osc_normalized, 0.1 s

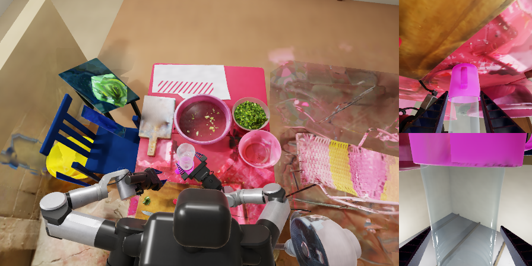R 402 73 188, 67 74 0, -74 67 0, 102. L 309 183 132, 33 -41 -85, 79 62 1, 48. Camera 15 -11 1331, 43 1 -90, 5 -100 1

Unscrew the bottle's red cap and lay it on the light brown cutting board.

[-0.020, -0.019, 0.007, 0.000, 0.000, 0.000, -1.00, 0.000, 0.000, 0.000, 0.000, 0.000, 0.000, 0.08]
